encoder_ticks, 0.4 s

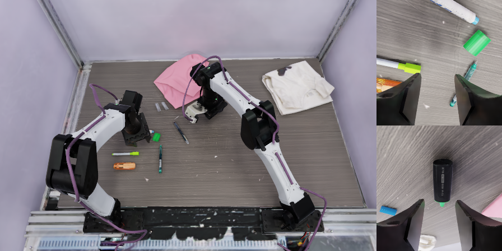R joints 32 149 141 -82 3 -100, 447 -70 45, 2 -3 -100, 74 67 -1, 44. L joints -13 93 58 -41 -3 -32, 291 227 58, 25 0 -97, 32 -94 8, 45. Camera -159 15 966, 49 3 -87, 0 -100 -3
2417,3745,3651,1114,2077,913,44,1899,3101,2709,1582,2009,1683,45

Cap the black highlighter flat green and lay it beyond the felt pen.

2416,3730,3631,1130,2074,914,44,1808,3122,2722,1724,2024,1998,45
